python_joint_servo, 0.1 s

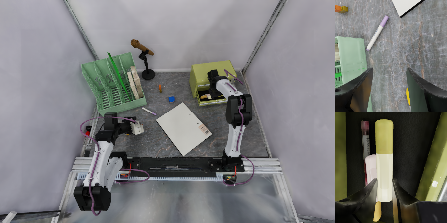R joints 8 121 95 -48 27 82, 468 -284 56, 32 -41 -86, -94 -26 -23, 22. L joints 1 40 31 -39 39 81, 220 227 131, 53 -63 -57, -80 -14 -58, 47. Camera -165 7 948, 49 3 -87, 1 -100 -3
right.servo_j([0.135, 2.105, 1.659, -0.833, 0.475, 1.431])
right.gripper.move(0.022)
left.servo_j([0.022, 0.698, 0.534, -0.676, 0.688, 1.414])
left.gripper.move(0.047)

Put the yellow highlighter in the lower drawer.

right.servo_j([0.126, 2.077, 1.653, -0.798, 0.496, 1.420])
right.gripper.move(0.000)
left.gripper.move(0.048)
